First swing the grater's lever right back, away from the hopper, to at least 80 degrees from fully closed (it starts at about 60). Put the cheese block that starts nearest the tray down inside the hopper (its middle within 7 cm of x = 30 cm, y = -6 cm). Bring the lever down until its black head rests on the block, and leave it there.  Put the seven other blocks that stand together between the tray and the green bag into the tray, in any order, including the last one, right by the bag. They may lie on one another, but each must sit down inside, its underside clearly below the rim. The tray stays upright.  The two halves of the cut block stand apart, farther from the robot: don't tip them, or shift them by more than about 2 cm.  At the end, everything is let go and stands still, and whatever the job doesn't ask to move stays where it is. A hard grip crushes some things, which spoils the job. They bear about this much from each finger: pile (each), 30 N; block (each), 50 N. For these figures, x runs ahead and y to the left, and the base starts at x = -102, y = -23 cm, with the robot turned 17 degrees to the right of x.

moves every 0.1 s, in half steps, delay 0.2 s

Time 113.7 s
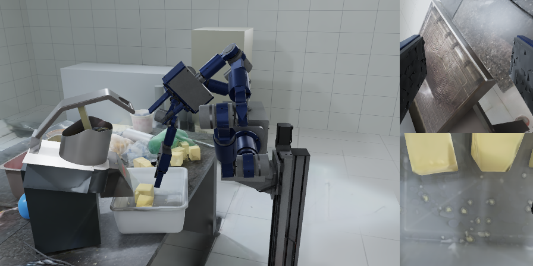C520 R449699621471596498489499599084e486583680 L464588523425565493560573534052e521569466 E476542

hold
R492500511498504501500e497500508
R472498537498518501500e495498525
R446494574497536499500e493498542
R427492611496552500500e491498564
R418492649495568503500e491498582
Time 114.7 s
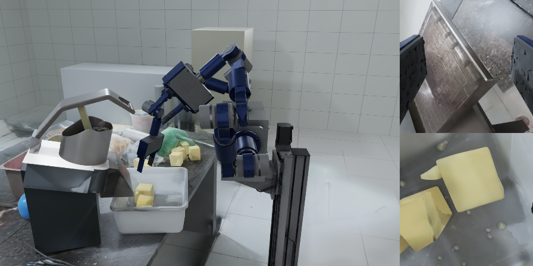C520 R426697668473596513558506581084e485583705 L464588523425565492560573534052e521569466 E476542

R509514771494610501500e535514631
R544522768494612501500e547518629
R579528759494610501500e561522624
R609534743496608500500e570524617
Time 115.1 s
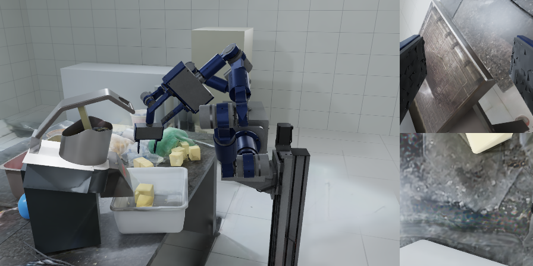C520 R427700725488596524599510510084e492586732 L464588523425565492560573534052e521569466 E476542

R635538718498604496500e575528605
R650540688498600496500e581530593
R656540655500592496500e582528579
R655538622500580496500e577528566
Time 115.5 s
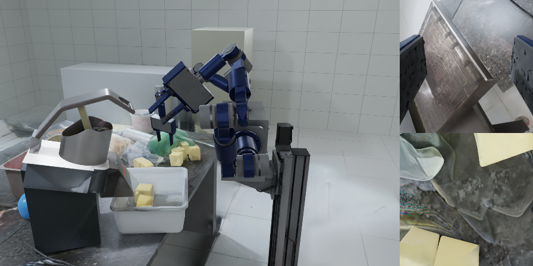C520 R455707774509597524575509435084e507591754 L464588523425565492560573534052e521569466 E476542

R641534591500568496500e572524550
R618528565502556495500e558522537
R587522540500540496500e543516525
R552514522499522498500e525510514
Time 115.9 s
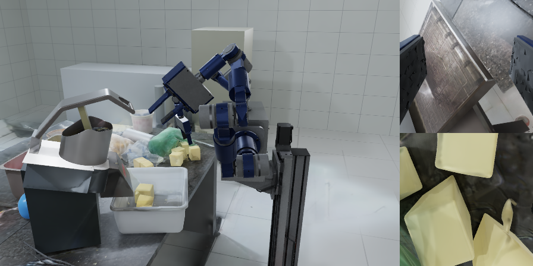C520 R486715794524596515531507405084e521596766 L464588523425565493560573534052e521569466 E476542

R518506509500508500500e509504504
hold
hold
hold
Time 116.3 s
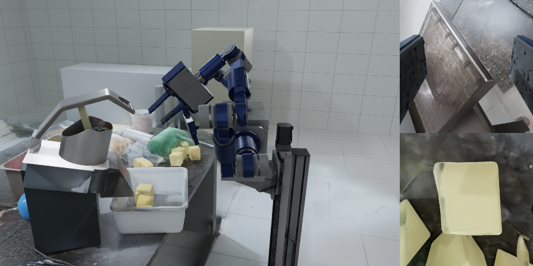C520 R493717797527596512522506403084e525598769 L464588523425565493560573534052e521569466 E476542

hold
R496512497500498500500
R492522498502496499500
R492526498501494497500
R490528498499494498500
R490526498500494500500
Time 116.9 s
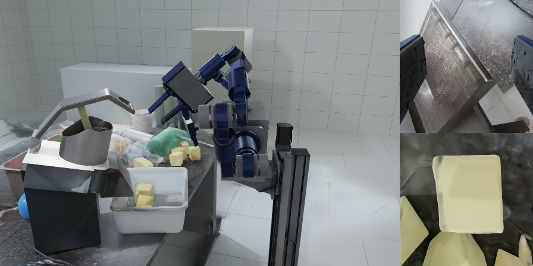C520 R492720797527595513524507403084e523599768 L464588523425565493560573534052e521569466 E476542

R491526496
R494522497500496500500
R501522502
R505524504
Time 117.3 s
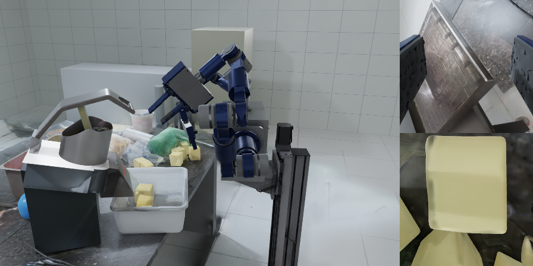C520 R490725796526595514528507404084e519602768 L464588523425565493560573534052e521569466 E476542

R506528503
R508528502
R509526504
R507526505
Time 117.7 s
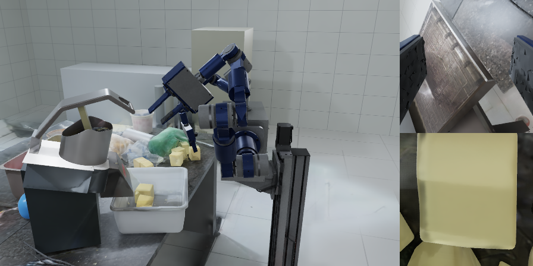C520 R491731797526596514528507404084e517604768 L464588523425565493560573534052e521569466 E476542

R506524503
R503512501500500500495
R500504500500500500495
R500502500500500500491
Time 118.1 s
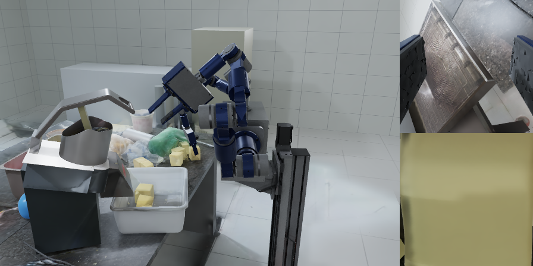C520 R492735798526595514528507404082e516607768 L464588523425565493560573534052e521569466 E476542

R500500500500500500491
R500500500500500500491
R500500500500500500491
R500500500500500500491
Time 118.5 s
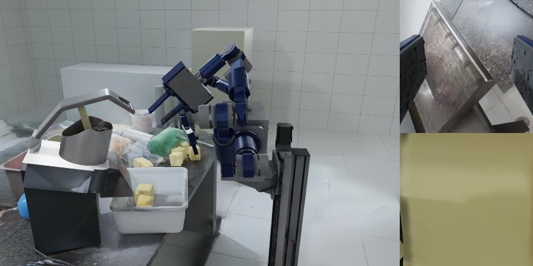C520 R492735798526596514528507404070e516607768 L464588523425565493560573534052e521569466 E476542

R500502500500500500491
R500502500500500500491
R500500500500500500491
R500500500500500500491
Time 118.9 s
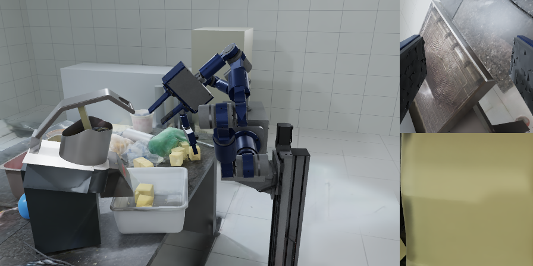C520 R492735798526596515528507404061e516607768 L464588523425565493560573534052e521569466 E476542

R500502500500500500495
R500502500500500500495
R505456497500500500495
R511412494500500500506
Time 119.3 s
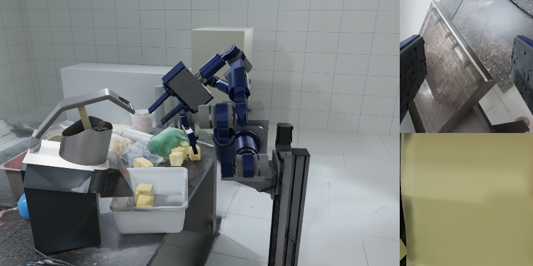C520 R492733797526596514528506404061e519604768 L464588523425565493560573534052e521569466 E476542

R502400499
R498398501
R496398497501494502500
R494400494500488500500
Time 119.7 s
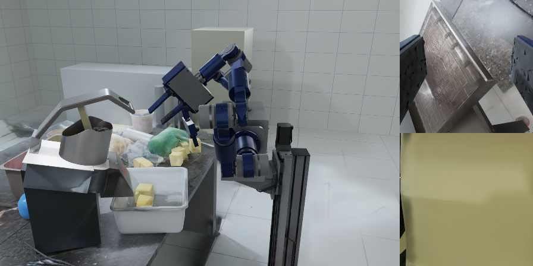C520 R493715796526596514529506404061e526597769 L464588523425565493560573534052e521569466 E476542

R495444498500494500500
R498490501
hold
hold
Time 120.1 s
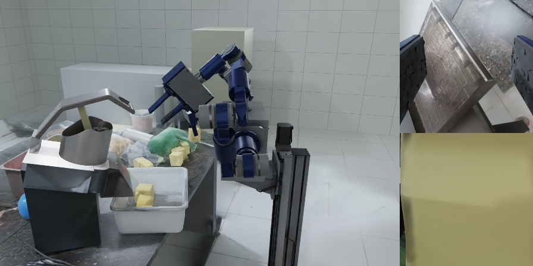C520 R492702796525596515532507406061e533591768 L464588523425565493560573534052e521569466 E476542

hold
hold
hold
R488498490499492503500e499498498
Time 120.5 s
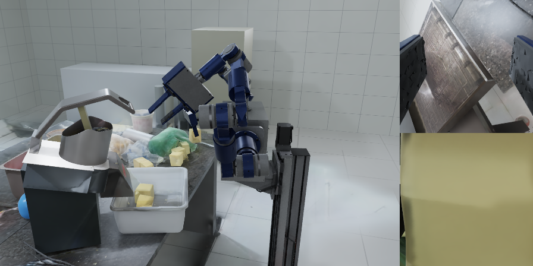C520 R493703796526596515533506406061e531591768 L464588523425565493560573534052e521569466 E476542

R455490467499470503500e485490490
R414480435499444503500e463480477
R379474396497418504500e447472465
R364470355497396504500e436466452
R363468315500380504500e430462440
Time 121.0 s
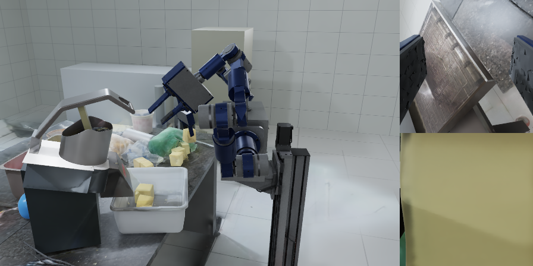C520 R476699783516596522567506426061e525587763 L464588523425565493560573534052e521569466 E476542

R378470275502370504500e427464430
R408474245503362501500e426468419
R449480228503358501500e432470414
R492486228503362501500e440476412
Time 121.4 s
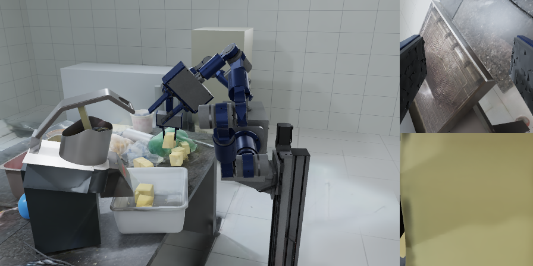C520 R450692735489596524598508516061e511580749 L464588523425565493560573534052e521569466 E476542

R533490245504372500500e445482414
R561494278503386501500e456488421
R575498320501404502500e469490433
R568500371500428500500e477494449
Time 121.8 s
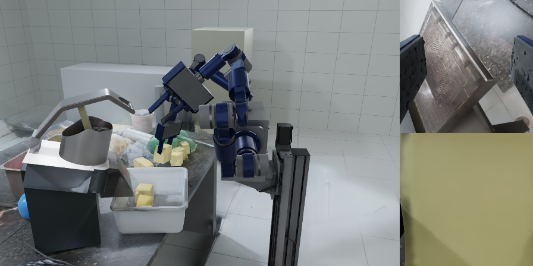C520 R455690680473596505540506592061e499575732 L464588523425565493560573534052e521569466 E476542

R541500428500458500500e487498471
R515500476500486500500e496500488
R503500496
hold
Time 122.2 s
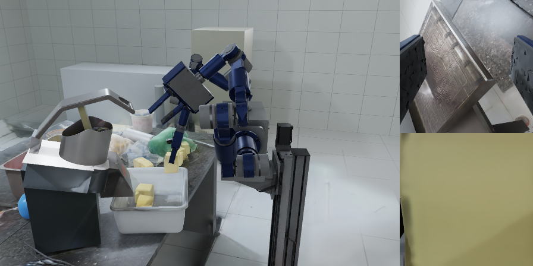C520 R465690662473596496505506600061e495574724 L464588523425565492560573534052e521569466 E476542

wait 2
R491520500501502502500e490508489
R471570501501506502500e460532467
R458624502501504502500e434562444
R466658500e423584427
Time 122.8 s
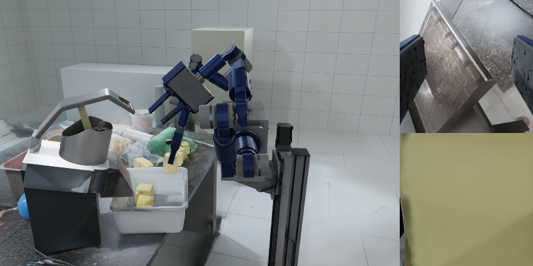C520 R461696662471596496508506600061e491579719 L464588523425565493560573534052e521569466 E476542

R487664493500492500500e430596424
R507642487499488498500e448588432
R513590491500490496500e470558457
R507534496501494497500e491522482
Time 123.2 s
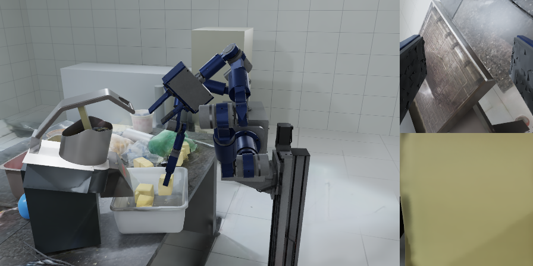C520 R457729662471596496505506600061e479592708 L464588523425565493560573534052e521569466 E476542

R497526490e492518489
R503508496
R502524490e492518493
R501512493e497508495
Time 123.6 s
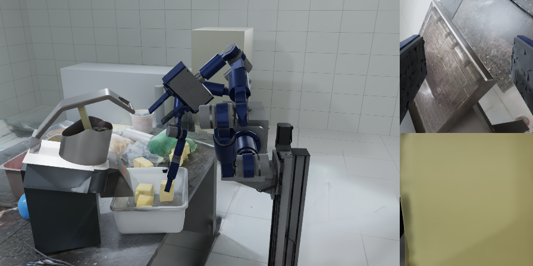C520 R457731661472596496503505600061e477596704 L464588523425565493560573534052e521569466 E476542

R503508496
R502524490e493520495
R502506499
R501524488e492518493
